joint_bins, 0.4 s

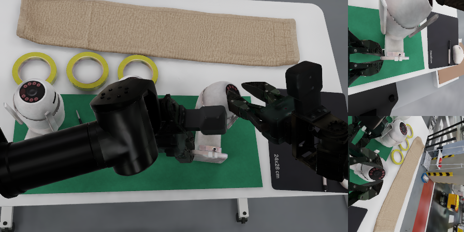R joints -45 -90 63 -133 -86 21 -19, 452 -247 205, 69 33 -64, 44 -90 1, 33. L joints -52 8 -74 -95 4 64 -51, 358 -166 56, -8 -46 -88, -99 13 2, 10. Camera 152 -3 851, 35 -15 -93, -5 -99 14

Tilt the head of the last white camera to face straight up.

128 135 128 127 128 131 120 87 128 128 128 128 128 128 128 0
